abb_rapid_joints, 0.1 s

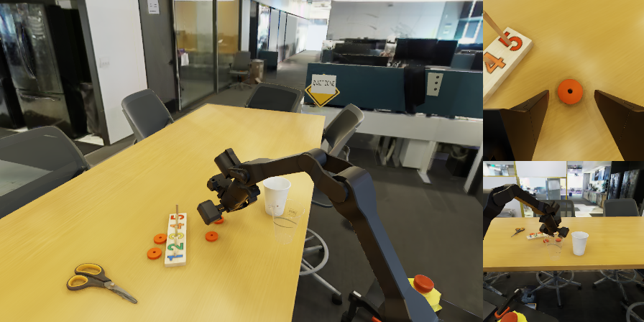R joints -6 129 99 -26 0 0, 559 -62 34, 56 -7 -83, -12 -99 0, 58. Camera 35 457 559, 59 -69 -42, -75 -66 3
MoveAbsJ [-6.2,128.7,99.0,-26.1,0.4,0.4], vmax, fine, tool0;
g_MoveTo 57.6;

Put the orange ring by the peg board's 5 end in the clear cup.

MoveAbsJ [-6.2,129.4,99.2,-25.6,0.3,0.2], vmax, fine, tool0;
g_MoveTo 57.7;
